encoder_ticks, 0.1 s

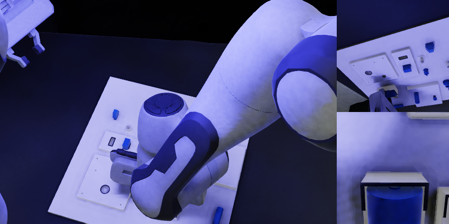R joints 12 21 32 -152 -3 163 106, 243 56 35, -21 4 -98, -24 -97 1, 45. L joints 13 14 7 -116 -26 90 19, 454 323 241, -40 -59 -71, 83 -56 0, 28. Camera -126 13 958, 54 3 -84, 5 -100 0
2184,2286,2418,321,2009,3900,3250,45,2197,2202,2130,730,1757,3069,2261,28

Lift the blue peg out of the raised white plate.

2145,2245,2465,313,2052,3866,3222,44,2197,2202,2130,730,1757,3069,2261,30
